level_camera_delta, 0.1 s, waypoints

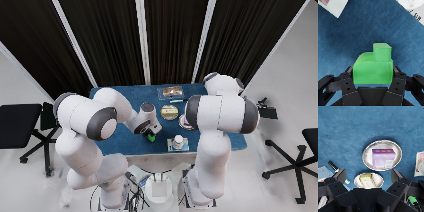R 279 959 620, -44 89 10, -22 0 -97, 82. L -68 1058 484, 0 100 1, -75 0 -66, 57. Camera 1102, -1 83 56, 100 1 0

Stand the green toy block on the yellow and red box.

R500500500500500499499 L499493498500500500488
